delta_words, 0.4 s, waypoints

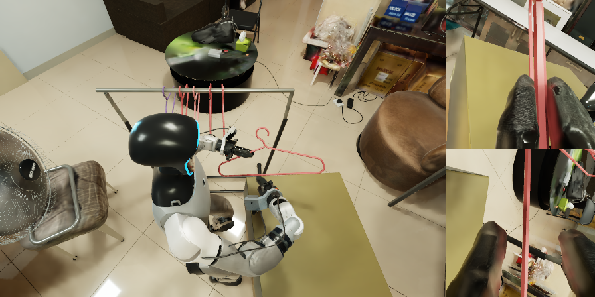R 135 713 354, -25 53 81, -24 -84 48, 36. L 104 675 456, 95 3 -32, -27 -46 -85, 7. Camera 1584, 0 81 58, 100 0 0

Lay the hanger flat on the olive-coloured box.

R right 4 up 6 away 1 tipaway 1 cw 1 close 1 L left 3 down 1 tipnear 1 close 7
